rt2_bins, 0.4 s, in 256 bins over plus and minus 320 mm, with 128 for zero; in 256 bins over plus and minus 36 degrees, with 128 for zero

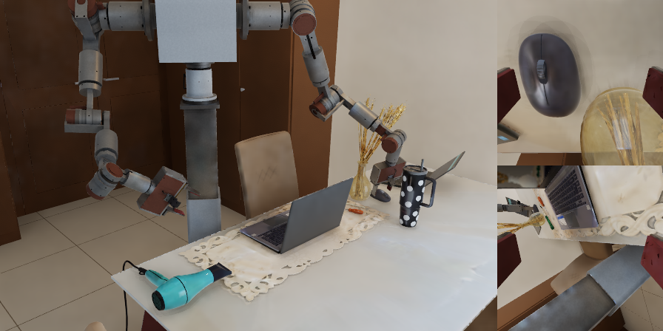R 364 -49 237, -41 72 -56, 1 -61 -79, 84. L -59 816 66, -31 -3 -95, 35 -93 -9, 83. Base. Camera 1776 13 882, -93 10 -34, 10 99 0

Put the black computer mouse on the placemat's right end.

0 128 128 128 128 128 128 0 119 140 134 120 139 114 1 128 128 128
